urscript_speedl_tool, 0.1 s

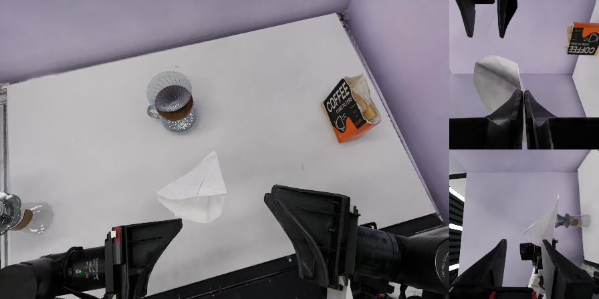R 65 374 55, -98 -3 22, -2 100 1, 49. L -74 442 24, 99 -2 15, 2 100 0, 1. Camera 781, 0 95 32, 100 0 0

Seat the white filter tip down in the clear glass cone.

speedl(in_tool([0.003, -0.008, -0.007, 0.00, 0.00, 0.00]), a=5) # right
rq_move(112) # right
speedl(in_tool([0.000, 0.000, 0.000, 0.00, 0.00, 0.00]), a=5) # left
rq_move(255) # left
